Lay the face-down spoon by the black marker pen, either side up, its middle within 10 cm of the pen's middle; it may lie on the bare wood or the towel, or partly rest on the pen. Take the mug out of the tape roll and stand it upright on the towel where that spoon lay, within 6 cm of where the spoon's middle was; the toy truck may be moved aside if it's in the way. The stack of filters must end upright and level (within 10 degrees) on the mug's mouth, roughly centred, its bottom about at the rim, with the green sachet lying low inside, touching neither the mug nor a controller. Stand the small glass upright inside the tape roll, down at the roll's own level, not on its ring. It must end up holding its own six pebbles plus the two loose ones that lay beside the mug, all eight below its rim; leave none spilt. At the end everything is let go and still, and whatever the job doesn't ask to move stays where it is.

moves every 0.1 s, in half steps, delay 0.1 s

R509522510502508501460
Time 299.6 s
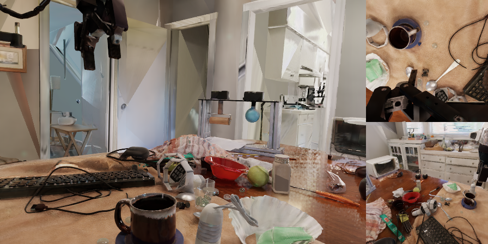C506 R461488370514598489426518565084e386394281

R516546520503516503460
R525570530505524503460
R531588537506528505460
R533594542506530505465
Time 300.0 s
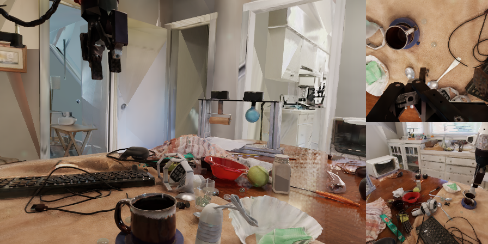C506 R464495373513599490431516570054e391393285

R524572533506524505474
R525570535505526503483
R528568538507528502492
R531574543507530502500
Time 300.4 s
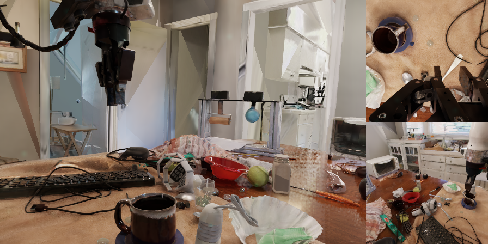C506 R467506376509599491438513577027e398392292

R525558536505524503500
R528564540505524503500
R533566542505526503500
R537574548505530503500
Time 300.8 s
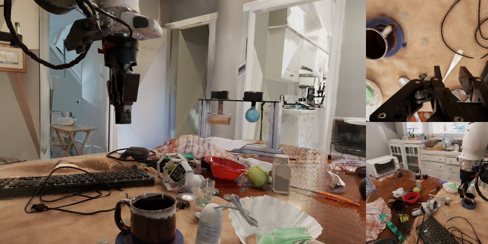C506 R470516380507600493447509585027e405392299

R532560539502524501500
R534566540502524501500
R537570543505526503500
R541578547505528503500
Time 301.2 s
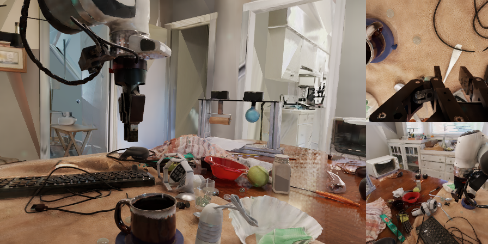C506 R474526385504600495458506590027e415394307

R534562538504522501500
R534564538502522501500
R533560536502522501500
R535556536502522501500
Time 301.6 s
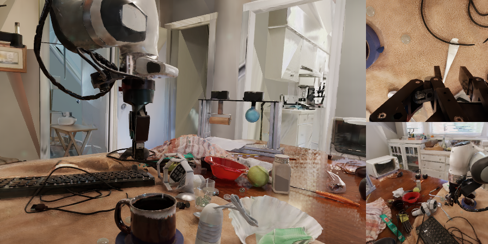C506 R477536390501600497469503595027e424398314

R536552531502520501500
R533546528502518499500
R526530519501514498500
R524524518501512498500
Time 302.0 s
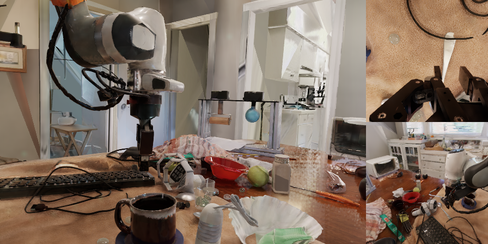C506 R480543393499600499476501597027e430401319

R521518515501510498500
R519516515501508498500
R518518513501508498500
R518518513501508498500
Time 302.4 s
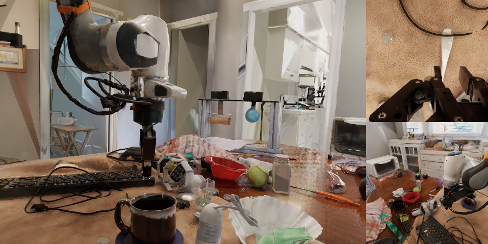C506 R481546395499600500480500598027e433403321

R518520513499510498500
R518516511499508498500
R516512512499506498500
R515506508
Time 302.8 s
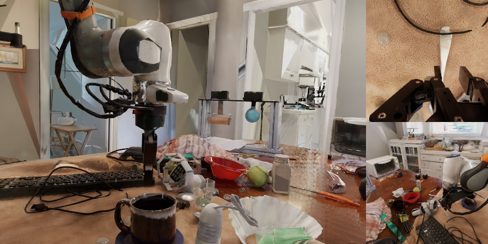C506 R482549395498600500483500599027e435405322

R512502507
R512500507
R510500505
R510500505
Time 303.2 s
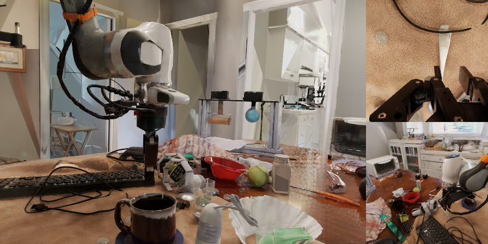C506 R483549396499600500484500599027e435405323

R505502503
hold
hold
hold
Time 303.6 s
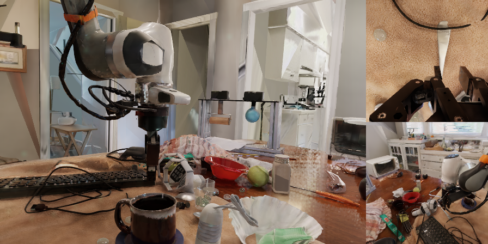C506 R484549396500600500484500599027e436406324

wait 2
R497520497
R494542495500498500500
R492560494
R487572491500496500500
R490562493
